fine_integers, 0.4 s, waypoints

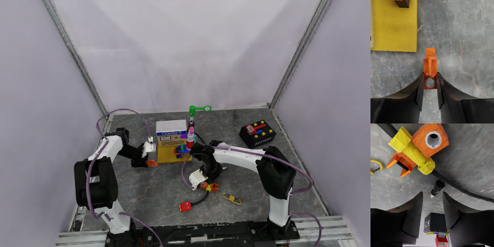R 263 -94 53, 1 -9 -100, 82 58 -5, 37. L 315 252 94, 4 -67 -75, -100 -8 1, 24. Camera -123 67 893, 65 -2 -76, -5 -100 -2
26323,-9415,5279,14206,27494,-1158,3695,31523,25214,9398,18753,-17251,7052,2379

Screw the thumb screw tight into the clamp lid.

28568,-9914,4358,17842,24621,-980,3766,31513,25213,9401,18753,-17246,7044,0
